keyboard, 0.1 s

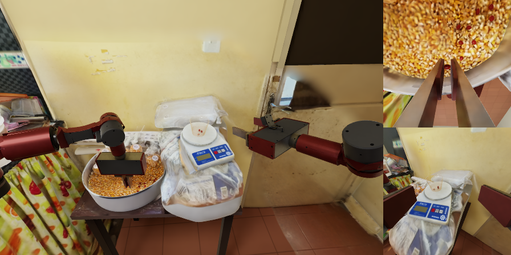R 175 317 487, -55 23 80, 82 0 57, 91. L -252 578 478, 0 100 0, 100 0 -1, 9. Base. Camera 697, 0 55 84, 100 1 0

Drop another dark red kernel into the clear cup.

L> d4 r27 w2 i2 e2 l1 x6
